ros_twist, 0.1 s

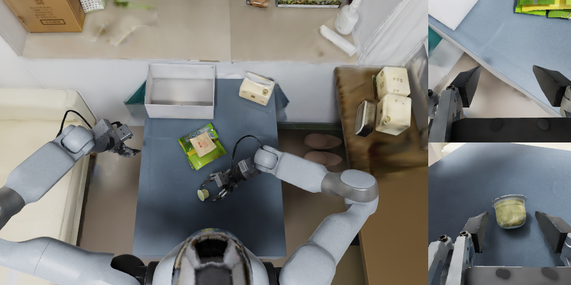R 319 22 21, -34 80 -50, 92 39 0, 63. L 484 301 133, 29 -41 -86, -81 -59 1, 70. Camera 38 8 1307, 36 -2 -93, 1 -100 2

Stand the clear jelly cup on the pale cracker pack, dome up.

right_twist: {linear: {x: 0.004, y: -0.003, z: 0.002}, angular: {x: 0.03, y: -0.03, z: 0.00}}
right_gripper: {position: 0.047}
left_twist: {linear: {x: 0.000, y: 0.000, z: 0.000}, angular: {x: 0.00, y: 0.00, z: 0.00}}
left_gripper: {position: 0.071}
